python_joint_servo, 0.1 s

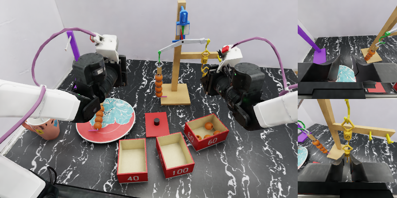R joints 26 102 46 51 1 2, 457 -90 146, 91 41 -9, 41 -91 -2, 17. L joints -21 81 35 43 -19 0, 413 208 187, 100 -3 -6, -3 -100 0, 41. Camera -106 12 552, 72 13 -68, 16 -99 -2
right.servo_j([0.446, 1.782, 0.799, 0.886, 0.013, 0.036])
right.gripper.move(0.017)
left.servo_j([-0.360, 1.413, 0.607, 0.752, -0.324, 0.005])
left.gripper.move(0.041)

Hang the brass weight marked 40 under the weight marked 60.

right.servo_j([0.446, 1.803, 0.818, 0.890, 0.013, 0.039])
right.gripper.move(0.000)
left.gripper.move(0.042)
